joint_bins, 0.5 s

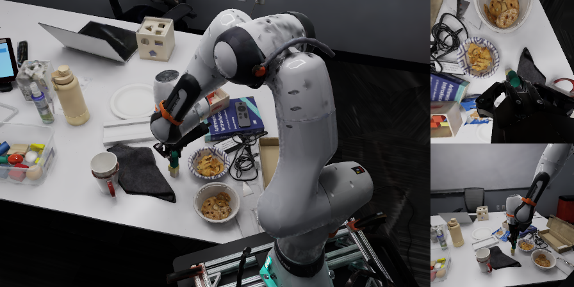R joints 6 29 15 -129 -14 156 10, 482 211 116, -3 1 -100, -37 93 2, 31. Camera -365 333 1159, 62 -20 -76, -29 -96 1

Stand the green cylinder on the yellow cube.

130 128 126 128 126 127 131 1
